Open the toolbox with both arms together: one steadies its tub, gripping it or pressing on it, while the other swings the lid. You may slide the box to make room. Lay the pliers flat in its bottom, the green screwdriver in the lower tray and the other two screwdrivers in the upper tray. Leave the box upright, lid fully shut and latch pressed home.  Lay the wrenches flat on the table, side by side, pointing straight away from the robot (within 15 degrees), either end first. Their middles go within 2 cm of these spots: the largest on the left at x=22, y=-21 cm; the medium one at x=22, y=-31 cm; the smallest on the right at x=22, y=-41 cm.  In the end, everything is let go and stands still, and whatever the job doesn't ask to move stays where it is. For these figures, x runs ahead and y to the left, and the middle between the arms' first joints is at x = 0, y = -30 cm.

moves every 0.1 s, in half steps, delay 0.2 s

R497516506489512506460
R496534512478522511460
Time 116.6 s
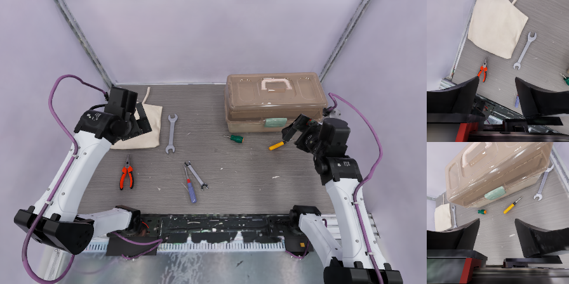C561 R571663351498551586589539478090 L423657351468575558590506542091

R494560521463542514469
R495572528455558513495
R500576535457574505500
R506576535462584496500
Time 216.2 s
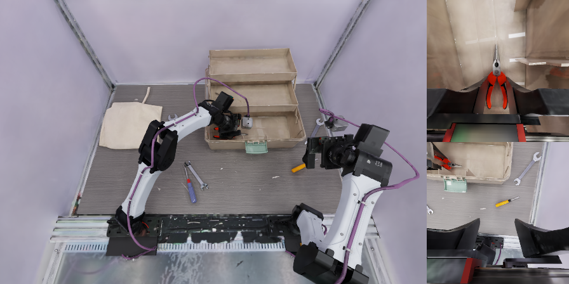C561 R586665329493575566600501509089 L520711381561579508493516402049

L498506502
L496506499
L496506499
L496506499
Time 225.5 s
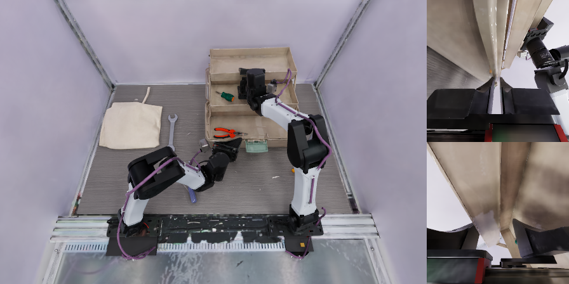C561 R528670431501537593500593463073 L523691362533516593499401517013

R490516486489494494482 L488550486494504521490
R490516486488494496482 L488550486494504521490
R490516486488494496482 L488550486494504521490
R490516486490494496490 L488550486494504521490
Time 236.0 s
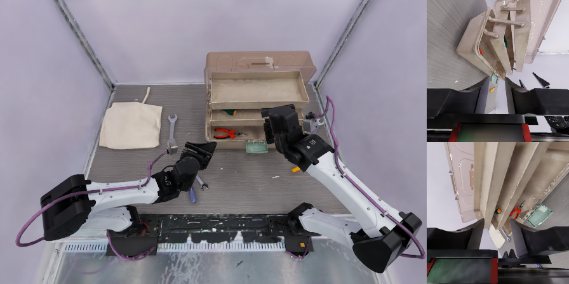C561 R547655361516552584531578445067 L492673345527527593534407517040

R612686397392496488486 L375486471477522593540
R605686390393494499500 L375478469474526585540
R591680387396492513500 L376480466471530578538
R580674385401492522500 L379482462468534570513
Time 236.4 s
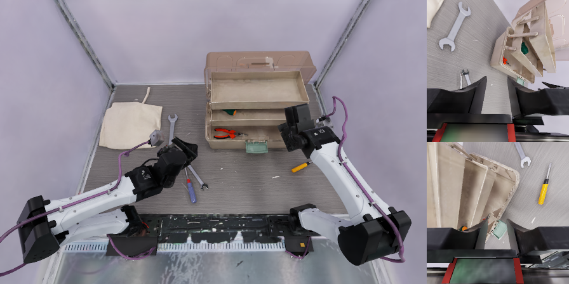C561 R570674354531576557542543420047 L472674343513544589573435521065

R552648395418494529500 L385478461468538562508
R530622404432496533500 L389474462469540552500
R497584418453500529500 L395468462473544542500
R477558431468504525500 L399464463474548536500
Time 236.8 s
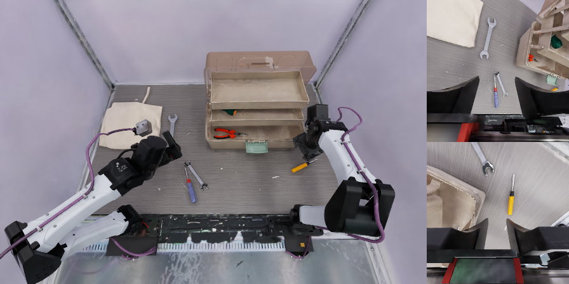C561 R588693346530592525545509411047 L451673341502561579593469521090

R465542440476510522500 L405460464479552529500
R465538442478514521500 L412456467484556522500
R465538444478516521500 L422456471491558515500
R467538444479518519500 L431454477498558512500
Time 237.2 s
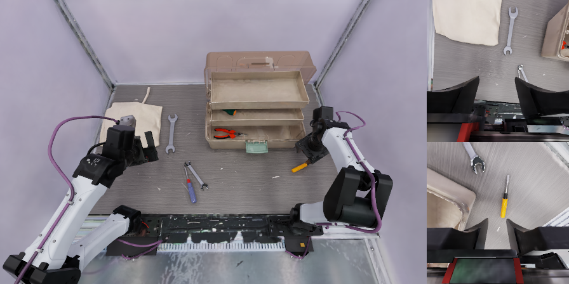C561 R590697344525595518550503414047 L430671337497574568599492513090

R467538444479520519500 L454454484507556507500
R467538444479520519500 L473456494512552504500
R469538444479520519500 L499462504514542500500
R467538444479520519500 L514464510514532498500
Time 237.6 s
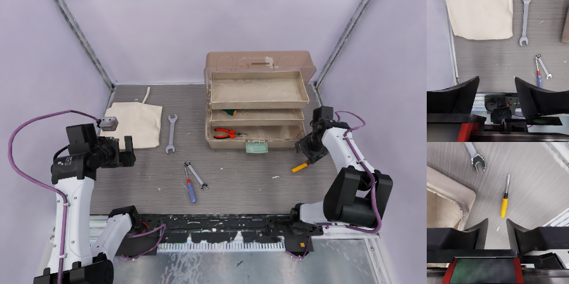C561 R590697344525595519551504414047 L413669332500579562600500499090

R467538444479520519500 L522462514517522497500
R467538444479522519500 L520460515517514497500
R469538444479522519500 L518458515519510497500
R469538444479522519500 L516458515517508497500
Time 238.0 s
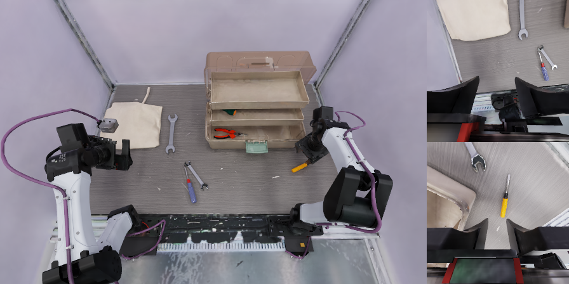C561 R590697344525595519551503414047 L412670331508580559599500487090

R467538444479520519500 L514458514517506497500
R469538444479520519500 L514458514517504495500
R469538444479522519500 L514458516517504495500
R467538444479522519500 L514458516517504495500
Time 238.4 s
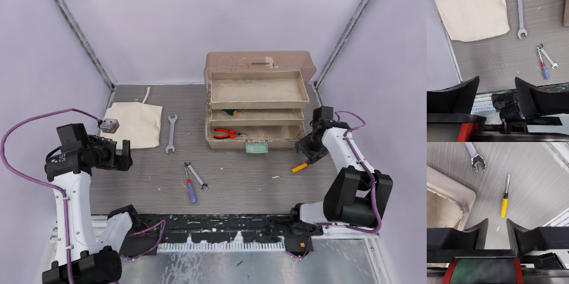C561 R590697344525595519551503414047 L412670330508580559599500485090

R467538444479522519500 L514458516517504497500
R469538444479522519500 L514460516517504497500
R467538444479522519500 L514460516517504497500
R469538444479522519500 L512460516517504497500
R467538444479522519500 L512460516517502497500
R467538444479522519500 L512460516517502497500
R469538444479522519500 L512460516517504497500
R469538444479522519500 L512460516517502497500
R467538444479522519500 L512460516517502497500
R467538444479522519500 L512460516517502497500
R469538444479522519500 L512460516517502497500
R469538444479522519500 L512460516517502497500
R467538444479522519500 L512460516517502497500
R469538444479522519500 L512460516517502497500
R469538444479522519500 L512460516517502497500
R469538444479522519500 L512464514517502497500
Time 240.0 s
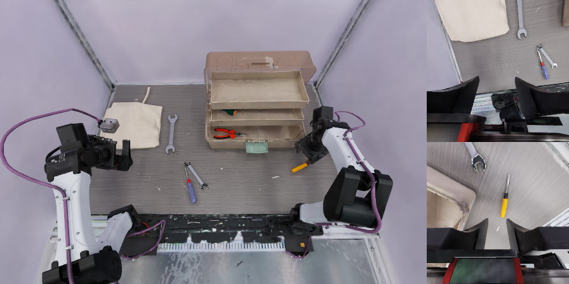C561 R590697344525595519552503414047 L412670331509580559599500485090

R467538444479522519500 L509474510513502496500
R469538444479522519500 L507486507507500495500
R470536446481520517500 L503492509505500497500
R473530455483520516500 L503494509
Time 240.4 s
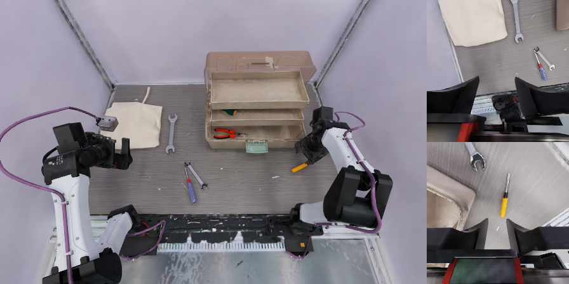C561 R590698343524596518552503414047 L413666331510577563599501483090

R475530455484520514500 L501494508
R477526458484522514500 L501494508
R477526458484522514500 L499494508
R473546453483526516500 L501496508
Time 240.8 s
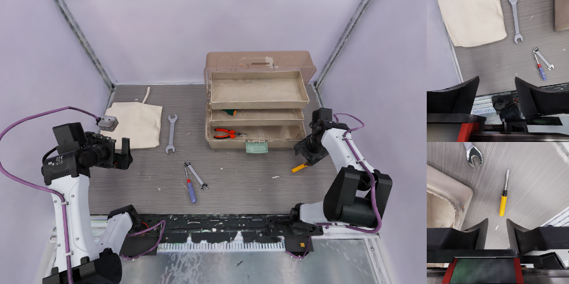C561 R589699342522596516552502414047 L414665331510576564599501483090

R470566448483532519500 L501496508
R467582440478534521500 L501496508
R469586444478534521500 L499496508
R475576455483532517500 L499496508
R478568462487530516500 L501496508
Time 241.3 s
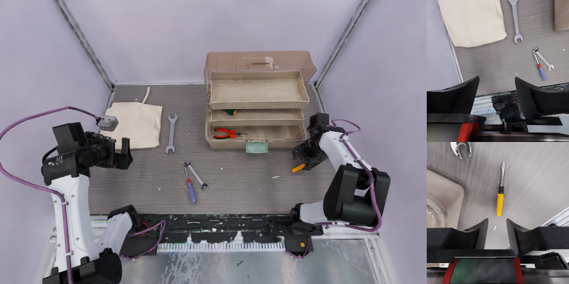C561 R587705338520597511549500413047 L414665331510576564599501483090

R482556471492526513500 L501496508
R484548475494524511500 L501496508
R487544480494520509500 L499496508
R489544480494518509500 L499496508
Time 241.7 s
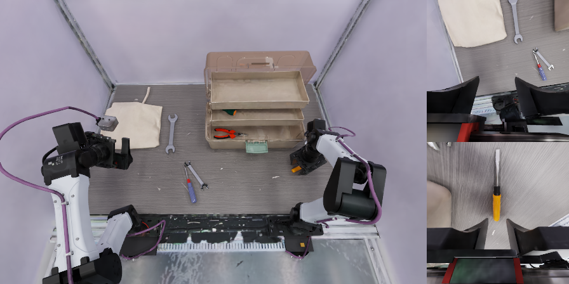C561 R587712337518598508546498411047 L414665331510576564599501483090

R488546476492518509500 L499496508
R486548471490518511500 L501496508
R483540467488518510500 L501496508
R481532467488518510500 L501496506
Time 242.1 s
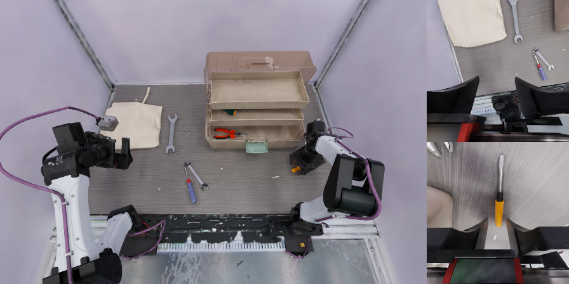C561 R588715338518598510546500411047 L414665331511576564599501483090

R481530465488518510460 L499496506
R481532465488520510460 L499496506
R481532468490520511465 L499496508
R480532472492522511484 L501496506
